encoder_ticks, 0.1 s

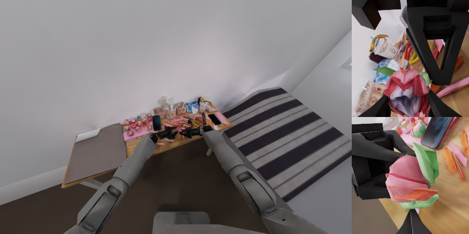R joints -26 -12 25 56 -17 -26 65, 651 14 85, 10 94 -32, 80 -27 -54, 0. L joints 20 23 -31 -69 -27 -35 21, 671 47 105, 50 -85 -18, -57 -17 -80, 36. Torso joints -240. Base. Camera 158 59 797, 69 0 -73, 0 -100 1
1750,1916,2331,2687,1852,1755,2786,0,2270,2306,1691,1268,1741,1648,2286,36,-240,0,0,2048

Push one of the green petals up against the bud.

1755,1913,2330,2688,1851,1766,2791,0,2270,2305,1690,1267,1739,1648,2288,35,-240,0,0,2048
